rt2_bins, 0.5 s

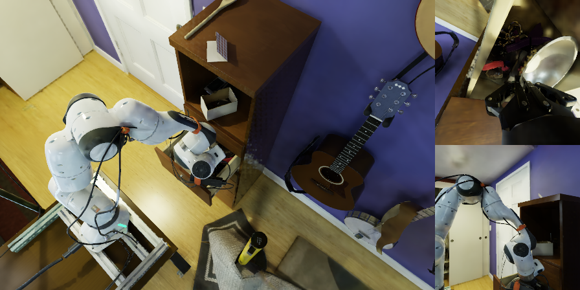R 505 -117 52, 44 34 -83, -58 82 3, 10. Camera 116 -532 1284, 33 31 -89, 68 -73 0

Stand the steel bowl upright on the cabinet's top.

0 126 128 175 129 128 128 255
